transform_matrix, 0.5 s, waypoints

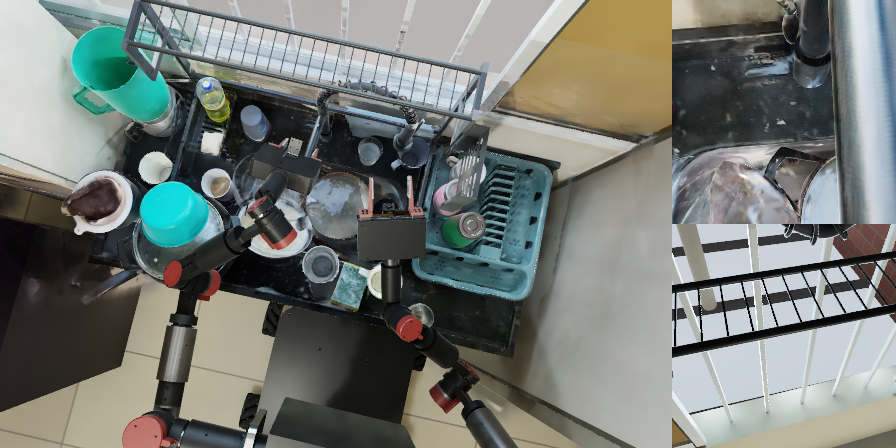R 586 27 428, 86 24 45, -26 96 -2, 70. L 662 246 247, 64 -6 -77, -10 -99 0, 70. Camera 365 88 1422, 12 3 -99, 22 -97 0
right matrix: 0.438 -0.262 0.860 0.586 0.103 0.965 0.242 0.027 -0.893 -0.017 0.450 0.428; gripper: 0.070
left matrix: 0.763 -0.105 0.637 0.662 -0.082 -0.995 -0.065 0.246 0.641 -0.003 -0.768 0.247; gripper: 0.070

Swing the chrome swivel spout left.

right matrix: 0.438 -0.262 0.860 0.586 0.102 0.965 0.242 0.027 -0.893 -0.018 0.450 0.428
left matrix: 0.740 -0.264 0.619 0.678 -0.205 -0.965 -0.166 0.274 0.641 -0.004 -0.768 0.247
